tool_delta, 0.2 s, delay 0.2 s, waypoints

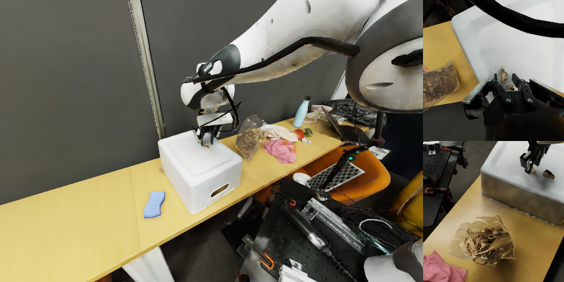R -16 389 574, -1 100 1, -95 0 -30, 47. Camera 568, 1 55 83, 100 -2 0

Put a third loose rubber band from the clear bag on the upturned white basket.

R492450401501502500499
